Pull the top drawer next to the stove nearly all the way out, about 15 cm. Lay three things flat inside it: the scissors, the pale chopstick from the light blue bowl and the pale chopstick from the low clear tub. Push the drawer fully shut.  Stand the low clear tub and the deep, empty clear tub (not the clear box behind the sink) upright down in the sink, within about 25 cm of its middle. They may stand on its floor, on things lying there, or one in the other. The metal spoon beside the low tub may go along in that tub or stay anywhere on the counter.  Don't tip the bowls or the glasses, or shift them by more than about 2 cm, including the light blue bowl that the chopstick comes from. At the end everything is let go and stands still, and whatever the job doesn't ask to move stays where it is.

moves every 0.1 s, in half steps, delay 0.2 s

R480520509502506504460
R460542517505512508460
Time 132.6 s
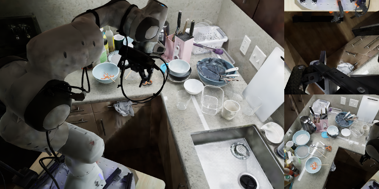C547 R487663420468593481411478540089e435591340

R444554524508516510460
R433562526510518511460
R429564526510520511460
R424564525510522511468
R439546518509518508478
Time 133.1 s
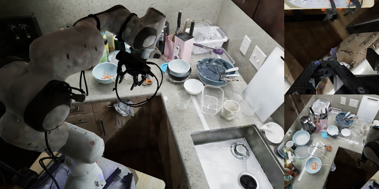C547 R481671424462591486415472544052e435591340

R439546518509518508488
R437548521509520508500
R429556526511522509500
R440544519507518507500
R439546518506518509500
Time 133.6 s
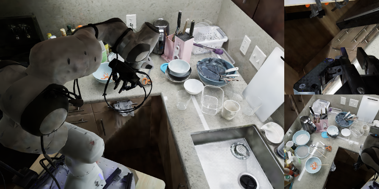C547 R471682429455589495422464551024e433592337

R437548521508518510500
R431556527510520511500
R443544518509518508500
R440546519506518509500
R438548522508520510500
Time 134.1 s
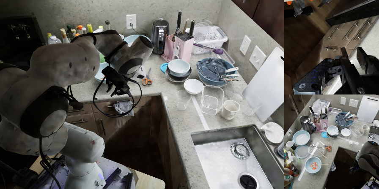C547 R460692433449586503430456556024e433592336

R432554525510522511500
R443544518506518509500
R443546518506516509500
R441548522508518510500
R435556527510520511500
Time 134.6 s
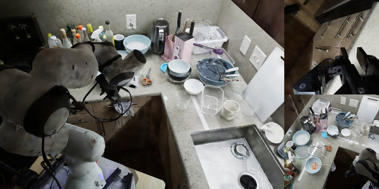C547 R450702437445582513439449561024e434592335

R448548519506514509500
R448554519506512509500
R447558523508514510500
R439566528508516510500
R452556519506512506500
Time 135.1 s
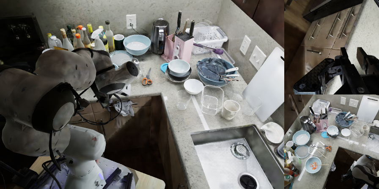C547 R439711442441578523450443565024e436592337

R453560517506510506500
R452562524507512507500
R445568526508516510500
R457560520506512506500
R457566520504510505500
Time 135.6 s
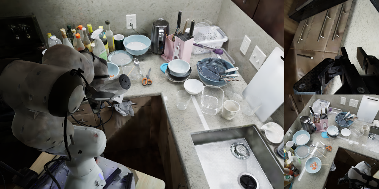C547 R429720446439572534461436566024e439591345

R453568525506512506500
R447572530507514507500
R461562527505510503500
R460568529504510505500
R454568535506512506500
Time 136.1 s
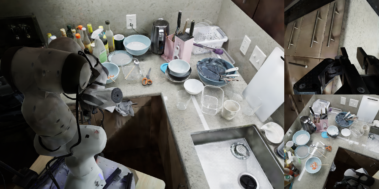C547 R418731449438565543472430566024e439590360

R445574538509514508500
R454564530506510506500
R454572530507508507500
R455574533510510506500
R450582537515510507500
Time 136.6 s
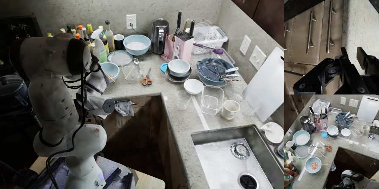C547 R409741453438560551482426565024e436593378

R461572527509508504500
R462580526512504503500
R461584527515504503500
R458588528519504503500
R465580521515502503500
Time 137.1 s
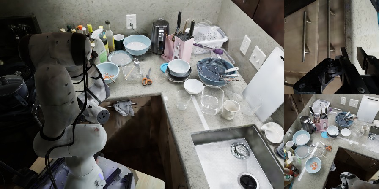C547 R401751458439553559489421560024e432601396

R469578518513500501500e492582594
R476568518513500499500
R480558520513502499500
R485550519512502500500
R489542517512502500500
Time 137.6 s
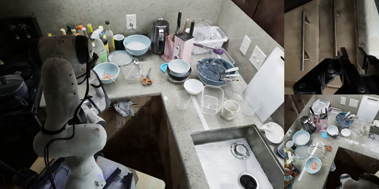C547 R394763460438546564492415553024e429614412

R493534515510502499500
R494530513510502499500
R495526511509502501500
R495524511507502500500
R495524511507502500500
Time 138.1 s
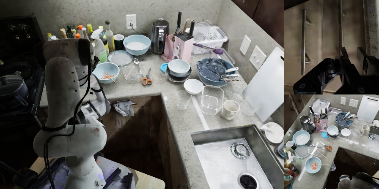C547 R391770462437542566492413548024e428622420

R496518509507504500500
R499512509506504499500
R501508506e517514511
R503504507e519508507
R505502508
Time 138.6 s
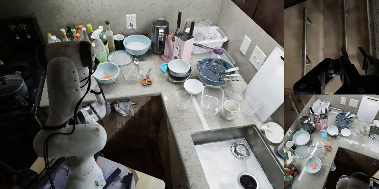C547 R390772462437540567492412546024e427626422

R506504506
R505504503
R502504501
hold
hold
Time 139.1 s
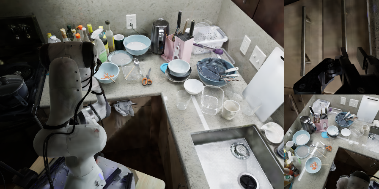C547 R391772463438540568493411545024e429626423

hold
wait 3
R488510516
R475522532
R476522530
R471528531497496501500
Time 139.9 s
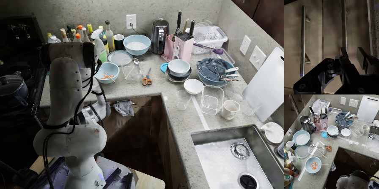C547 R390773464439539569493411544024e430627423

R470530528
R471530527
R475524520e495520511
R476522515e496516509
R481518514
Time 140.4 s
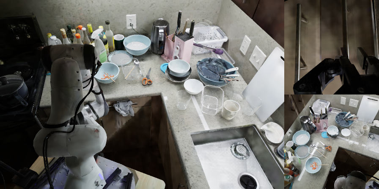C547 R386776470438538569493410543024e429631426

R486516515
R488516516
R489516514
R489516514
R491514511e510510506
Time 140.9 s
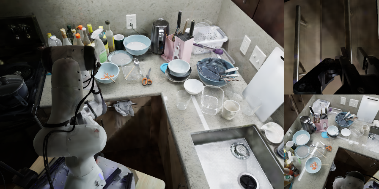C547 R383778473438538568493410544024e428633427

R493510507e511508505
R498508503
R502506501
R501506498
R499506497
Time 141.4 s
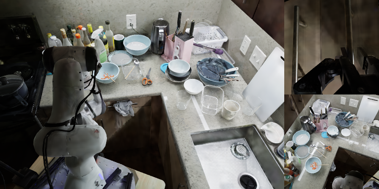C547 R381779475438538568493411544024e429634428

R498504499
hold
hold
R500500500500500500476
R501500498500500500476
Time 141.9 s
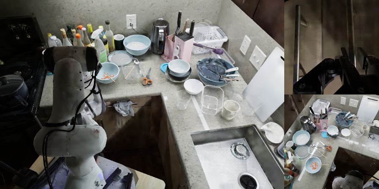C547 R381780475438540568493411545024e429635428

R499500497500500500479
R499500497500500500488
R499500497500500500488
R499500497500500500488
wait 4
R506502468488500497490
R510502440474500495490
R517502411461500494490
R521502385450500492490
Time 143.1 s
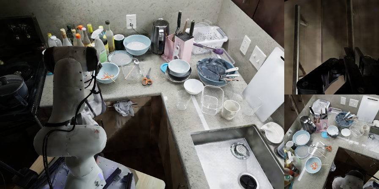C547 R381780474438541567492412546013e429633427

R520502394455500492490
R521502385452500493490
R522502384451500495490
R519502400457500496490
R521502397457500496490
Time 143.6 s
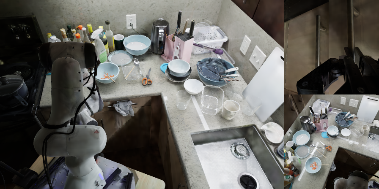C547 R383780462440556557488423563013e429626423

R522502400458502495490
R520502401458502495490
R519502419467502496490
R517502425469502497490
R516502434472502496490
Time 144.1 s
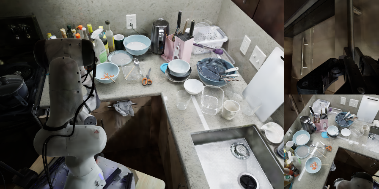C547 R385780449442568545486437577013e429620418

R517502437473502497490
R516502441475502498490
R515502443478502498490
R516502446478502498490
R515502448478502498490
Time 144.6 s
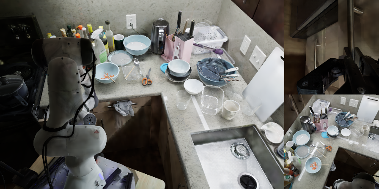C547 R386780442443573537485446583013e429617416

R515502448478504498490
R514502452481504497490
R513502458483504496490
R512502463485502497490
R512502467487502499490
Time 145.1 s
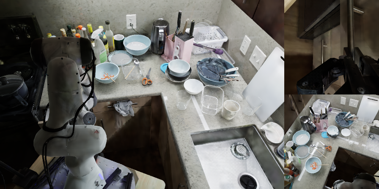C547 R387780439443576533484451586013e429616415

R512502470488502500490
R512502470488502500490
R510502473491502499490
R510502480494502498490
R509502489
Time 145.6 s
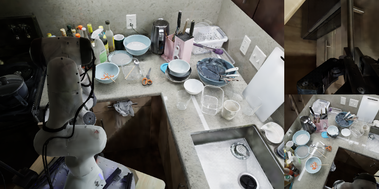C547 R387780436443577530484454587013e429616414

R508502495
R507502500
R506502502
R506502502
R506502502
R506502502
R506502502
R506502502
R506502502
R506502502
R504502500498502499517
R500500500498502499517
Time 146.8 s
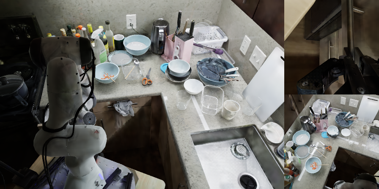C547 R388780434444577529484455588013e429615414

R500500500498502499517
R496498507502502501508
R513462506503500499500
R537428495503498499500
R542406505503482492500
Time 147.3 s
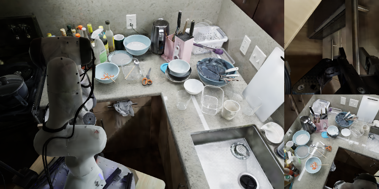C547 R389780432445579527484458589030e429614413

R541390521505470489500
R527390543507460485500
R510392559510456485500
R499400561510456485500
R495406556507456485500
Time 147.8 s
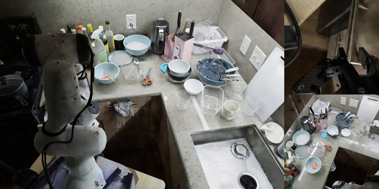C547 R397769431448584514465463586030e431605402

R495412549504454486500
R495416544504454486500
R494416539503454485500
R496418536500454486500
R498418529497454486500
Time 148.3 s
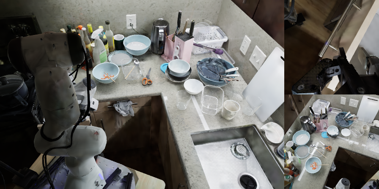C547 R400756441458591501435469569030e430597387

R497418527496454488500
R499418531494454487500
R500418533493452486500
R512420541490452486500
R525422549490452486500
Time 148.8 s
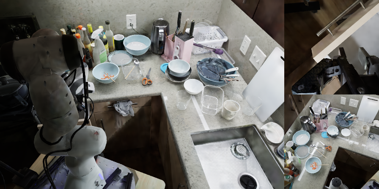C547 R402744447473596491413480545030e430593378

R541430558488456490508
R554438561487458491508
R553448558485462493506
R557458560484464495500
R557466563482466498500
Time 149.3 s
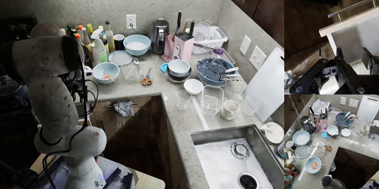C547 R409732457488598484402491519038e432593376

R559470567482466498500
R546478554483472501500
R548478555483472501500
R551476557483472501500
R559472564484470499500
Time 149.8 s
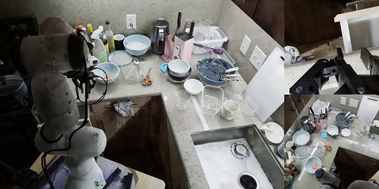C547 R420726468496598479400496502038e434595383

R549474553484474499500
R551474554484474499500
R554474556483472501500
R562470563483470501500
R550474551483476501500
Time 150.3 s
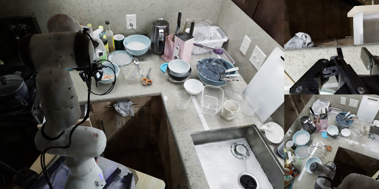C547 R430723478502597475401499489038e436598391

R554474553484474499500
R554472556484472499500
R558470561484470499500
R550472551483476501500
R546474546483478501500
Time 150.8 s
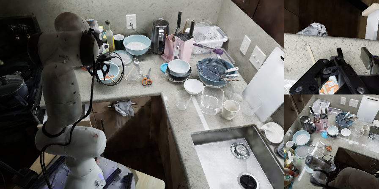C547 R440720488509596472403502475038e438602398

R541478540484480502500
R534478536486480500500
R530478531487482501500
R524478525487484501500
R521480518487486501500
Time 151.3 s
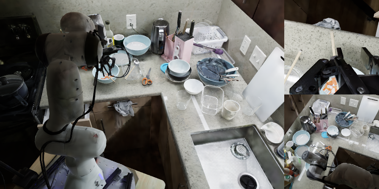C547 R448717497514594470407503465038e439607405

R519480515487488501500
R516482512487490501500
R516482512489490502500
R516482512489490502500
R512482508489490502500
